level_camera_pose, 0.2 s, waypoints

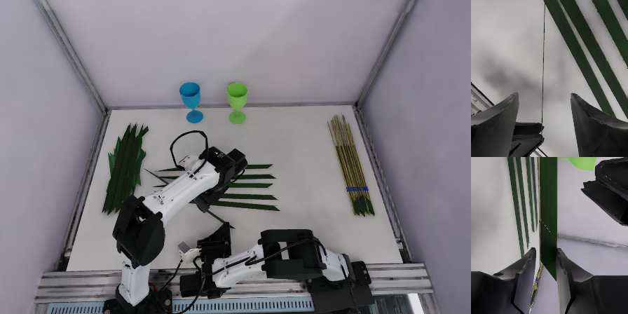R -41 894 310, -9 22 97, -3 -98 22, 21. L -96 847 387, -41 89 20, 60 10 79, 56. Camera 985, -1 84 55, 100 1 0
R490723327491522597497402522021 L476712347459589520560510579056

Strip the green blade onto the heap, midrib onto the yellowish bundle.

R488718328490513599503401514017 L474715344455588518559514579051
